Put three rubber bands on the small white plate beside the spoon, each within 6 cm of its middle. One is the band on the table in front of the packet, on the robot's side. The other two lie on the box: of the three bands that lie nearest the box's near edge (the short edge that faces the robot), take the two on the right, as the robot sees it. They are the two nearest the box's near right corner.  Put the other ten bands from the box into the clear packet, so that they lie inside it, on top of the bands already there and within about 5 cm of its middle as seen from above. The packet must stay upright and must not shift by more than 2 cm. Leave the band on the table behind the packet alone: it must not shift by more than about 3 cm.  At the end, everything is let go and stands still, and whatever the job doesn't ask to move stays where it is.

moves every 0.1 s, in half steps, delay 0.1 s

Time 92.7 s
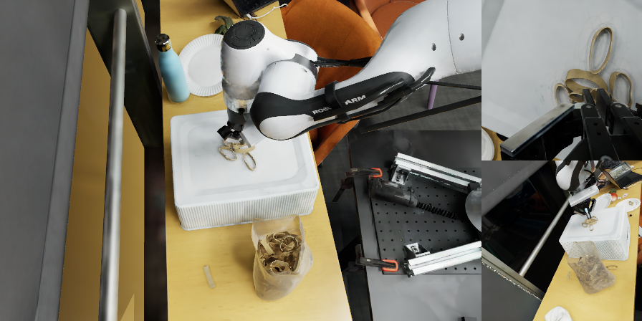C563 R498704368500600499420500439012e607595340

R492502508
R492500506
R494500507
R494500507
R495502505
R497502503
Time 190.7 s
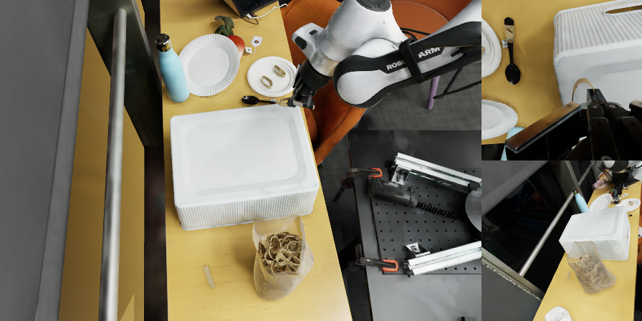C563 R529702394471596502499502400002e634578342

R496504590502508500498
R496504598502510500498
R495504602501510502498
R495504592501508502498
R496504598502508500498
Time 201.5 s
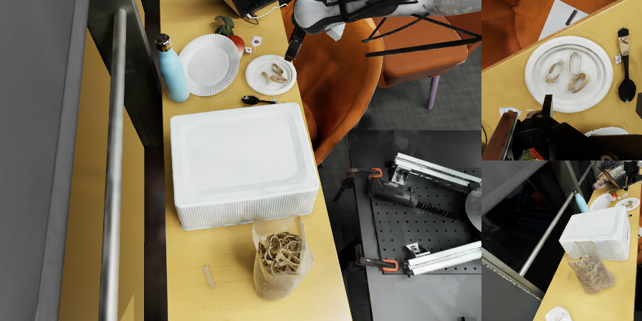C563 R534713449484599505468500405086e611598361

done
